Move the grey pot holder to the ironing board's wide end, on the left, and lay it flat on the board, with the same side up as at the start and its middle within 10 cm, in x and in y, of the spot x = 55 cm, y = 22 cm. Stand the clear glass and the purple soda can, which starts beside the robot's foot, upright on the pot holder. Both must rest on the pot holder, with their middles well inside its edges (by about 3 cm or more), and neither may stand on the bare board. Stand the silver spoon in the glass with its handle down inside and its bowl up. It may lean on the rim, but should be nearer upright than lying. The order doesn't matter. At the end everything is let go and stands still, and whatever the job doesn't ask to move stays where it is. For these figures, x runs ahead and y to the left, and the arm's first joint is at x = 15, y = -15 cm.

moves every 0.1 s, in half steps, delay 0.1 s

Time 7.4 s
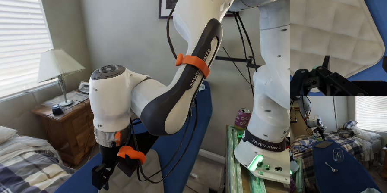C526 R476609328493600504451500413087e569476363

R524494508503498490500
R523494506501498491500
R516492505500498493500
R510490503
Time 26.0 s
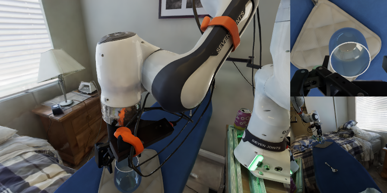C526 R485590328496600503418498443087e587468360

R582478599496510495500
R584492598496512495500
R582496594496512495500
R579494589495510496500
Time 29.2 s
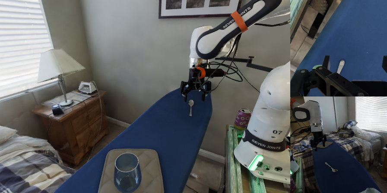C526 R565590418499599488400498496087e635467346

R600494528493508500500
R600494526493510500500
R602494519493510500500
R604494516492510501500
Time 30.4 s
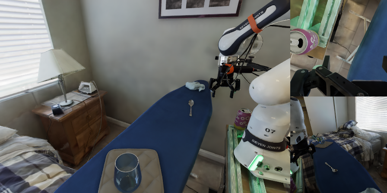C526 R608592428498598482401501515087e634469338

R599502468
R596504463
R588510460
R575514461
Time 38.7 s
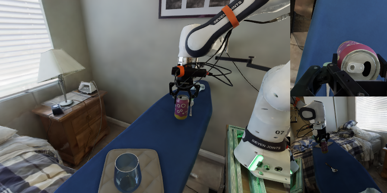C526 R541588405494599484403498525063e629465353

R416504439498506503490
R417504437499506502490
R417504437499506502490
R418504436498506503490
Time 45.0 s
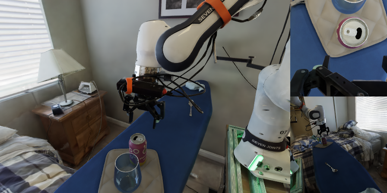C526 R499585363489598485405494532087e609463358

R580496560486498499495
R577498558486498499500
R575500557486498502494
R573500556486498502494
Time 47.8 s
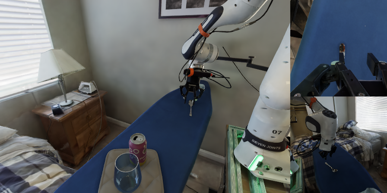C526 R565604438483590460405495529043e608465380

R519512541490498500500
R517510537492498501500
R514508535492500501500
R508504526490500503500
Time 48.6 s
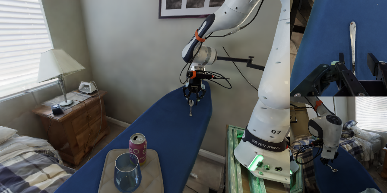C526 R571609446485590459404497528043e603468388

R500498517492502504500
R500498517492502504500
R495494514492502504500
R493492510494502505500
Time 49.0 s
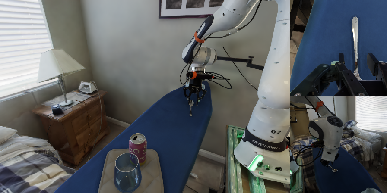C526 R573611448485590459404497528043e602469390

R490490507494502505500
R489488505494502505500
R489488505494502505500
R489488505494502505500
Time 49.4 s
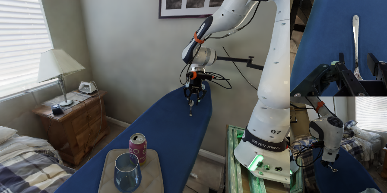C526 R572611448485590458404497528043e601469391

R491490506495502504500
R495494504
R496498502
hold
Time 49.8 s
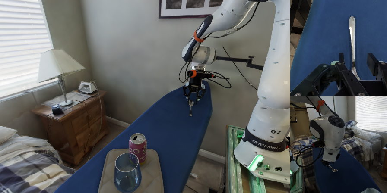C526 R572609449483588456404496529043e601469391

hold
hold
hold
hold
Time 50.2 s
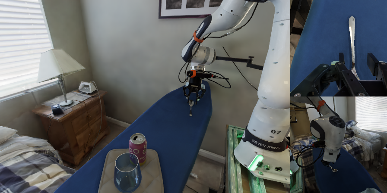C526 R571610449483588456404496529043e601469392

hold
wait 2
R502510504
R505522511
R505532511
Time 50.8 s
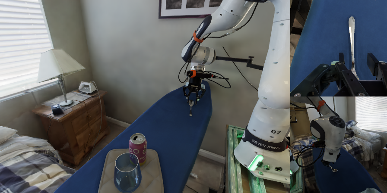C526 R571610448483588456404496529043e600470392

R505540514
R502544514
R503546517
R501536516
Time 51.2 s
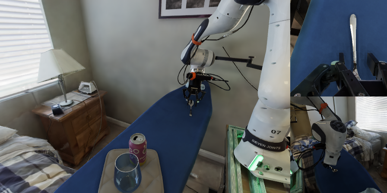C526 R571614448483587455404496529043e598471395

R501524513
R501516513506500499460
R499510512506500499460
R499510512506500499460
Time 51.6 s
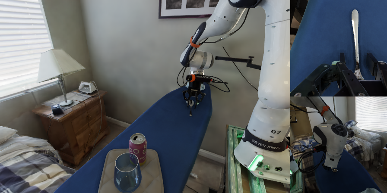C526 R572616449483587454404497529031e596473397

R497510510506500499468
R500508507504500501477
R499510504503500500486
R500510503503500500493
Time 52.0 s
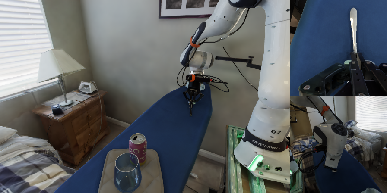C526 R572616450483588455404496529007e596472397

R500508503503500500493
R499474502504500501493
R497438498
R475412470512490504493
R459390441520480507493
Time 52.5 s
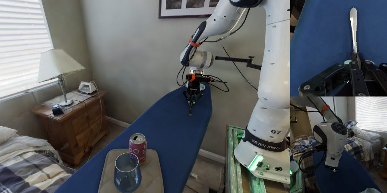C526 R570614451483589457404495527007e599471393

R447396412521476508493
R446410397523476509493
R453428397523476509493
R460442399523478509493
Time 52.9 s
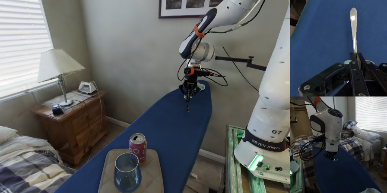C526 R560601442484592464402488513007e608465380

R463448404526478509493
R462450409526478509493
R462448409526478509493
R461448410526478509493
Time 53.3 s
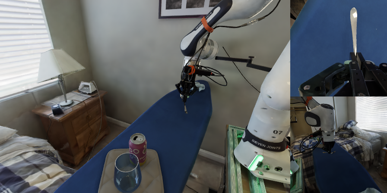C526 R552595430483595472402482499007e617463368

R462448413526478509493
R463450414525478510493
R463450414525476510493
R464452417525478510493
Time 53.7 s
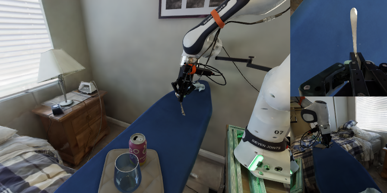C526 R543589419481596480404478484007e626464358

R464454417526478509493
R464454420526478509493
R466456421526478509493
R465456423525478510493
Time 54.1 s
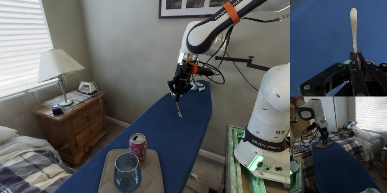C526 R535582408478597488408476469007e634466351

R464456424525478510493
R464458427525478510493
R464458427526478509493
R464458427526478509493
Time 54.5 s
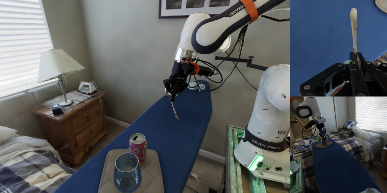C526 R527576397474597496414475455007e641469348

R463458429526478509493
R463460429525478510493
R460462429526478512493
R459462431525478510493e526516482
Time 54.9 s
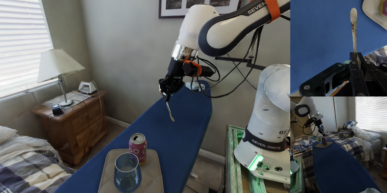C526 R519570386469595503422477442007e644471346

R457464430525478510493e517512483
R454464430525478510493
R450464429525478510493
R448466428525476510493
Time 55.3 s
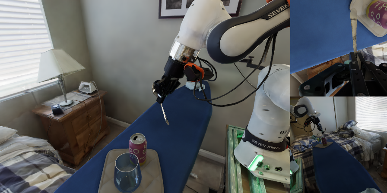C526 R511566375463592510432480430007e645472343

R446470429523476509493
R444476427523476509493
R440482427521478508493
R436488424523478506493
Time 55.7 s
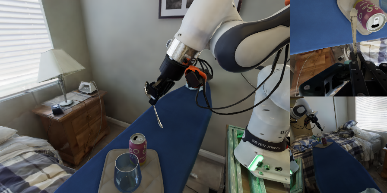C526 R503562364456588516443486419007e643471342

R436492424523478506493
R434496427521478508493
R432498434523478509493
R433500436523478509493
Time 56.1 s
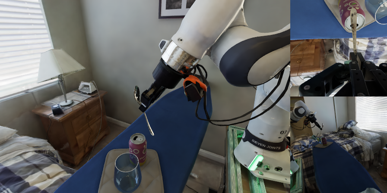C526 R495561351449584519455493411007e637470339

R431502435520482507493
R434502437518484506493
R438502445514488505493
R446500456512490504493
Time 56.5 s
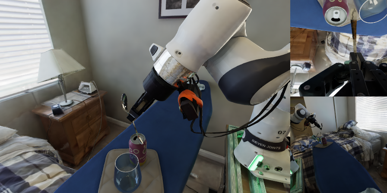C526 R486563340444580521464500407007e630469336

R456500466508494503493
R463498473506498502493
R468498479
R472498484
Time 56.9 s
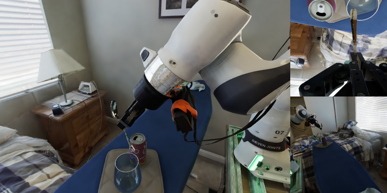C526 R481564334443579521468502405007e624469334

R475498490
R477496491503502502493
R479496492
R479496492
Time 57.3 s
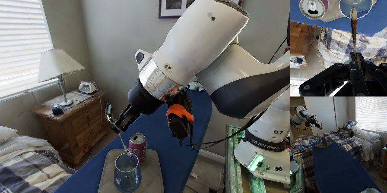C526 R479564331443579521468502405007e621469333

R482496494
R486496499
R489494505
R493494507
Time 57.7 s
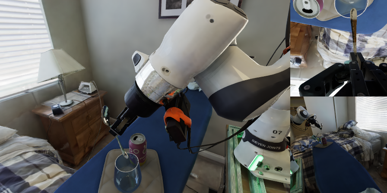C526 R478565329442579521468502405007e620469332

R493494507
R493494507
R494494508
R496496505
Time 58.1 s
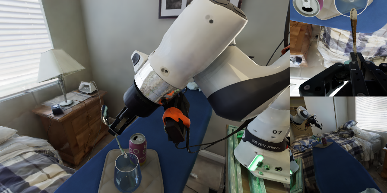C526 R477564330442578522467502405007e619469332

R499498504
hold
hold
hold
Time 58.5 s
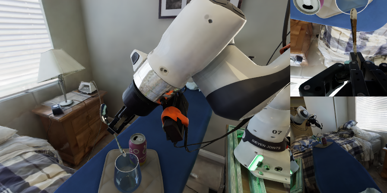C526 R477564330442578522467502406007e618469332

R500516503
R498534503
R502554504
R504566501
R512578497
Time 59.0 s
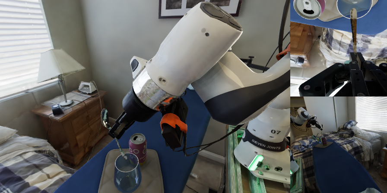C526 R477569331443579524466504406007e616470330

R522588496
R524580498
R522572501
R516562505
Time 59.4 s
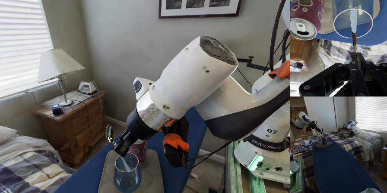C526 R480582329444580523467503406007e611471327

R514562508503498507493
R513562509504498505493
R509544511504498505493
R505524511503498507493
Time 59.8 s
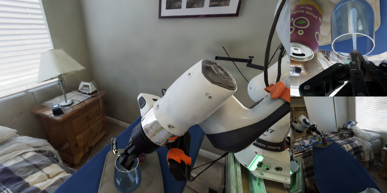C526 R482591329445580522467504406007e608474323

R500508510503498507523
R500502507501498506523
R500500507501498506522
R499500504501498506514
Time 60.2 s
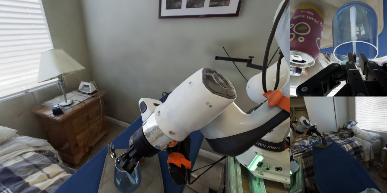C526 R482592329444580523467504406024e607475321

R501500506501498506505
R501500506
R522472496502500501509
R541442485500500500509
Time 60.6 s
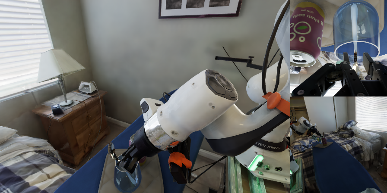C526 R482592330442578523468504405031e610475321

R563408474500500500527
R581394467501502496520
R583402471500502493536
R577414479501500491528
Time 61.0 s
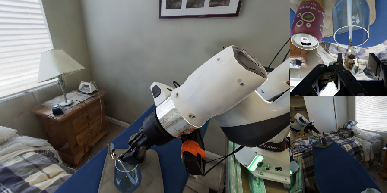C526 R488576325439576522468501405057e624473326

R566434491501500491530
R556450501504500491522
R544476507504500491513
R533496512504500488500
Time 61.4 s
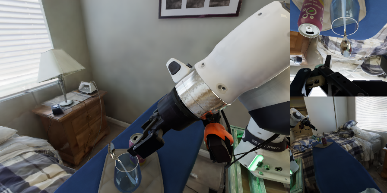C526 R494564322438575521468500405088e637473332

R528512516504502488500
R524520515502502487500
R523520512502500487500
R522520511502500487500
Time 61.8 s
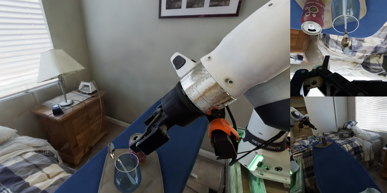C526 R495564323438576522467501406087e640473333

R520516507501500488500
R513512502500500493500
R506508499
R501506498
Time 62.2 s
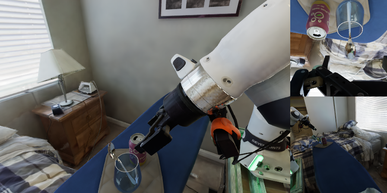C526 R498565324442578523467503406087e640473334

hold
hold
hold
hold
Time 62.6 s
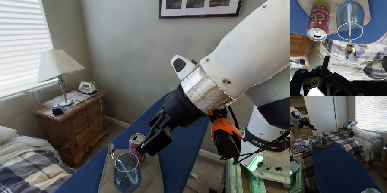C526 R498566324442578523467503406087e640473334

hold
R497498498
R497496498
R497496498
R497496498
R497496498
R497496498
R498496499
R498498499
hold
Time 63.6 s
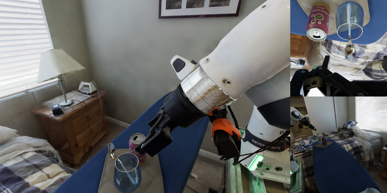C526 R498566324442578523467503406087e640473334

hold
hold
hold
hold
